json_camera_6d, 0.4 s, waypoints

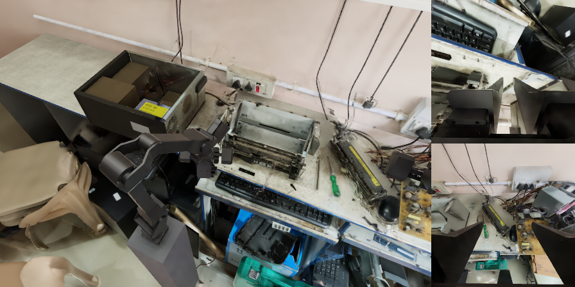R 514 68 647, 33 -15 93, 90 35 -27, 86. L -31 51 973, 4 20 98, -100 -5 5, 17. Camera 844, -1 -63 -78
{"right": {"position": [0.514, 0.068, 0.647], "rotation": [0.284, -0.927, -0.247, 0.900, 0.346, -0.266], "gripper": 0.086}, "left": {"position": [-0.031, 0.051, 0.973], "rotation": [-0.057, 0.980, -0.193, -0.998, -0.049, 0.049], "gripper": 0.017}}

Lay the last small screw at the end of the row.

{"right": {"position": [0.514, 0.068, 0.647], "rotation": [0.283, -0.927, -0.247, 0.900, 0.346, -0.265], "gripper": 0.086}, "left": {"position": [-0.095, 0.019, 0.927], "rotation": [0.361, 0.875, -0.323, -0.929, 0.307, -0.208], "gripper": 0.019}}
